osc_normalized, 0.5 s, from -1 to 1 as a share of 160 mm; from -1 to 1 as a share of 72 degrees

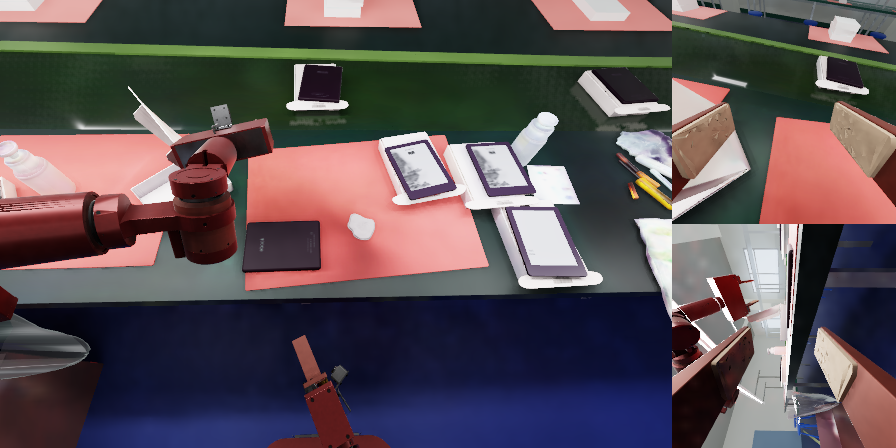R 468 39 15, 91 41 0, 0 0 -100, 48. L 843 168 156, 84 12 -52, 20 -98 10, 74. Base. Head 0 60. Camera 402 -2 560, 50 -4 -87, -3 -100 3

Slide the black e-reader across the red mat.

[0.000, 0.000, 0.000, 0.000, 0.000, 0.000, -0.24, -0.667, -0.112, -0.716, -0.032, 0.313, 0.178, -1.00, 0.000, 0.000, 0.000, 0.000, 0.000]
